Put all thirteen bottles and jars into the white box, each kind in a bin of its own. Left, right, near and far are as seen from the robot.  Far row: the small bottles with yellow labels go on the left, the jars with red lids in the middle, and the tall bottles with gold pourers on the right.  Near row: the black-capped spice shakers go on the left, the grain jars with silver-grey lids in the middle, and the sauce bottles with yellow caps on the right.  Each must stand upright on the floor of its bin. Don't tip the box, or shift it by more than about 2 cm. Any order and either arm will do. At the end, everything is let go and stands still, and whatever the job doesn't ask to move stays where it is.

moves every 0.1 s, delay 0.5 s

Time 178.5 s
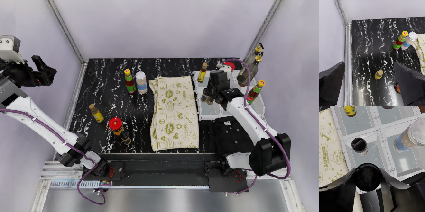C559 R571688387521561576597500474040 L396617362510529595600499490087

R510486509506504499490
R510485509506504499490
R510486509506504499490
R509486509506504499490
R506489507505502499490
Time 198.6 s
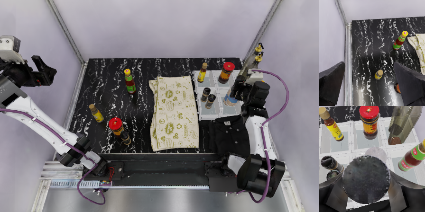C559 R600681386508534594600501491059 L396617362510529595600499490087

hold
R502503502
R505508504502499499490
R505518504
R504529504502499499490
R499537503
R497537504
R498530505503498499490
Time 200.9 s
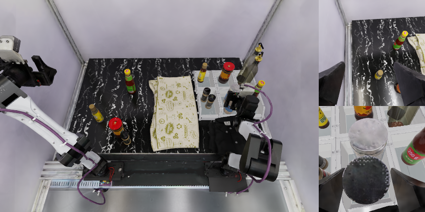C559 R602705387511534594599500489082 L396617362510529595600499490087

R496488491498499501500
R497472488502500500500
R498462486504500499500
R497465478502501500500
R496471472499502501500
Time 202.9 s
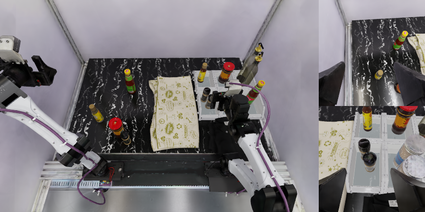C559 R571684376490532594599499511079 L396617362510529595600499490087

R459493521505497503500
R457494520505496503494
R457494521505496504494
R457494520505495504500
R456493520504495504500
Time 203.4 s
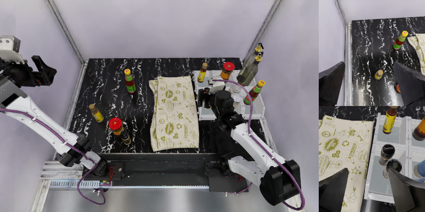C559 R554685381480532593598498521069 L396617362510529595600499490087

R455494519504495504500
R454495519504494504500
R454497518504494504494
R454498518503494503494
R452497517503493503495
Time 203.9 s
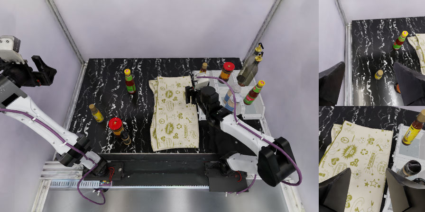C559 R537685387470530591595498532063 L396617362510529595600499490087

R450497517503492503500
R450498516503491503500
R450501515502491503500
R449502514502490502500
R448502513502490502500
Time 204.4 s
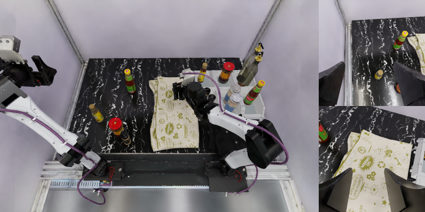C559 R520685394461527588591499541057 L396617362510529595600499490087

R448503512502490501500
R448503512502489501500
R448504512502489501500
R449505512501489501500
R449507512501489501500
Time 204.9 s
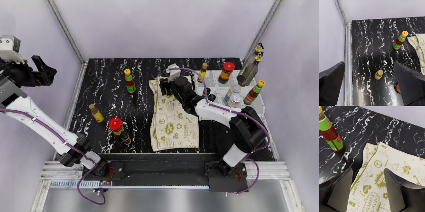C559 R503685400451524584586500550057 L396617362510529595600499490087

R450508510501490500500
R454510508500490500500
R463512505499492499500
R469515503498493498500
R475516502498494497500
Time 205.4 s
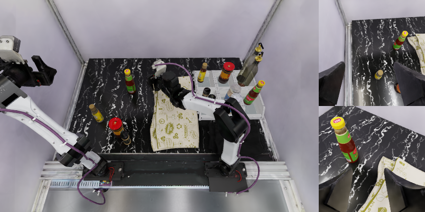C559 R485684406441521578580500560057 L396617362510529595600499490087

R477516501498495497500
R480517499497496497500
R482518498497496497500
R484518498497497497500
R484518499497497497500
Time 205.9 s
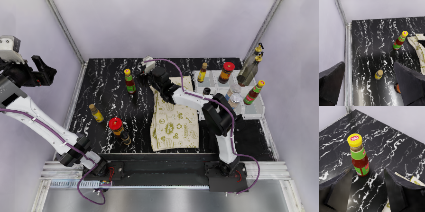C559 R473683411435517574575501566057 L396617362510529595600499490087

R486518499497497497500
R486518498497497497500
R487518498497497497500
R488517497497498497500
R490517496497498497500
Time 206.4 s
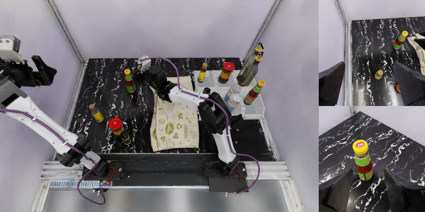C559 R468683412432517571573500569057 L396617362510529595600499490087

R492517495497498497500
R492517495497498497500
R493517496498499498500
R493516496498499498500
R494515497498499498500
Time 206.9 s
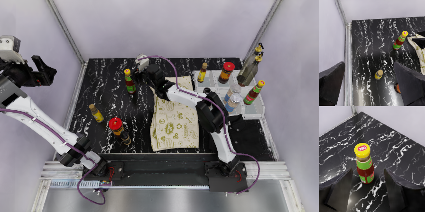C559 R466683413431518570571500570057 L396617362510529595600499490087

R496511498
R499504500
hold
R501496501
R501497501
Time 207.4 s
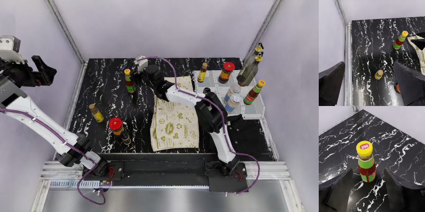C559 R464686412430520569571500571057 L396617362510529595600499490087

R501496501
R501497501
R501497501
R501497501
R501498501
R501498500
hold
hold
R501498500
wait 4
R496504503499500499500
R493511507497500497500
R483514517497500497500
R475522525497500497500
R473533527495500495500
R475541524494500494500
R483537517494500493500
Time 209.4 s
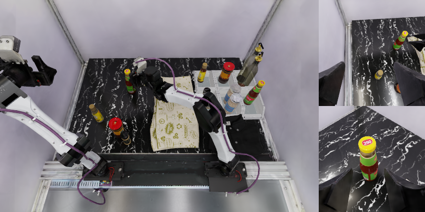C559 R463687412430521569570500571057 L396617362510529595600499490087

R488529512495500495500
R493514507498500498500
R495503505501500501500
R497503503501500501495
R497505502500500500495
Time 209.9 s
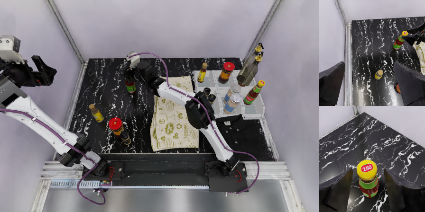C559 R454688422430520569570500571057 L396617362510529595600499490087

R498505502
R497506502
R498508502
R498509502
R498509502500500500494
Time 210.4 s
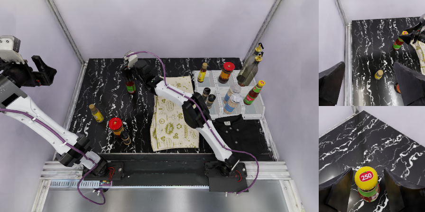C559 R451690424431521569570500571053 L396617362510529595600499490087

R499509501500500500494
R499506501500500500495
hold
hold
hold
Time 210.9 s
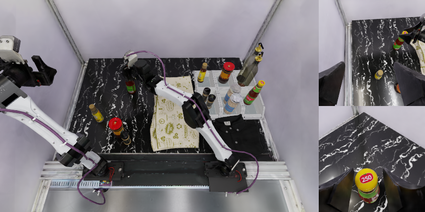C559 R451690424430520569570500571051 L396617362510529595600499490087

R500501500500500500460
R500502499500500499460
R500503499499500499465
R501503500499500499470
R501503499499500499470
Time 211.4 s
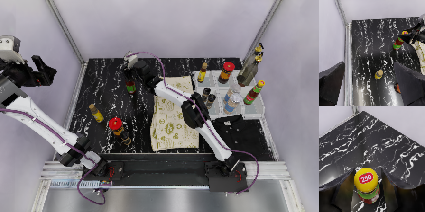C559 R451691425430520569570500571047 L396617362510529595600499490087

R501503500499500499470
R500480501503500504490
R499458501508500508490
R498440502509500510490
R497423504511500512490
